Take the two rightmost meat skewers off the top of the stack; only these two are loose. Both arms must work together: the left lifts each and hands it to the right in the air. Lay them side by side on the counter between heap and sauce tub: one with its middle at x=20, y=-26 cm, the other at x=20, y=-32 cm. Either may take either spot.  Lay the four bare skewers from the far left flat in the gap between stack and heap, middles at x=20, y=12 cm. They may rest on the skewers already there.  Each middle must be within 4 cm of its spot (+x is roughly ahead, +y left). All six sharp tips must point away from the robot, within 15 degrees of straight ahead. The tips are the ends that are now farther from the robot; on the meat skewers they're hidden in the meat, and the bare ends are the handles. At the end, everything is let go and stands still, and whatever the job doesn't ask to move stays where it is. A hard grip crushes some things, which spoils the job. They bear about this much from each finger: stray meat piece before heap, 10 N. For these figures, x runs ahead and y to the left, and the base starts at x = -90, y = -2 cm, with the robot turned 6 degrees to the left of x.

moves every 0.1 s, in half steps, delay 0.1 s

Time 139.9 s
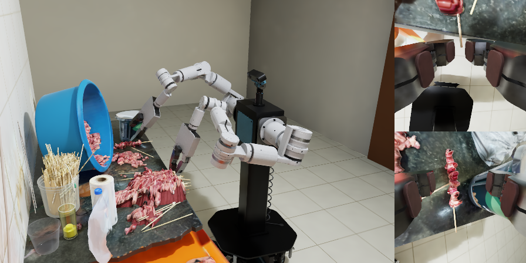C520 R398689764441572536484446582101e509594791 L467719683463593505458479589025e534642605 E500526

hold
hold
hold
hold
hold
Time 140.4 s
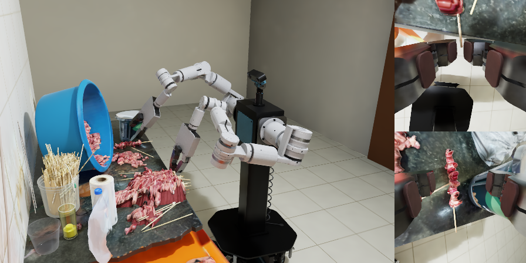C520 R398689764441572536484446582101e509594791 L467719683463593505458479589030e534642605 E500526

hold
hold
hold
hold
hold
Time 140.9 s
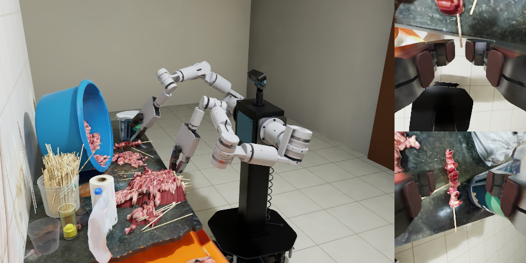C520 R398689764441572536484446582101e509594791 L467719683463593505458479589025e534642605 E500526

hold
hold
hold
hold
hold
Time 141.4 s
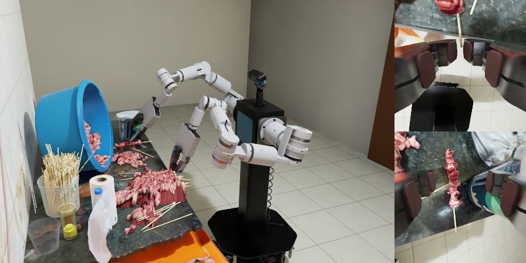C520 R398689764441572536484446582101e509594791 L467719683463593505458479589030e534642605 E500526

hold
hold
hold
hold
hold
